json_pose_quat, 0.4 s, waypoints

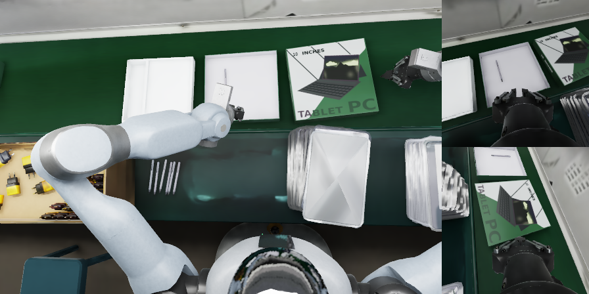R 614 -345 106, 28 36 -89, 95 -20 22, 0. L 516 118 120, 43 -13 -89, -28 -96 0, 18. Camera 135 5 1192, 23 15 -96, 3 -99 -14
{"right": {"position": [0.614, -0.345, 0.106], "rotation": [0.048, -0.741, -0.629, -0.232], "gripper": 0.000}, "left": {"position": [0.516, 0.118, 0.120], "rotation": [0.034, 0.963, -0.138, 0.230], "gripper": 0.018}}

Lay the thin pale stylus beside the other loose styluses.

{"right": {"position": [0.652, -0.352, 0.072], "rotation": [0.042, -0.746, -0.621, -0.239]}, "left": {"position": [0.541, 0.145, 0.097], "rotation": [0.013, 0.972, -0.065, 0.227]}}
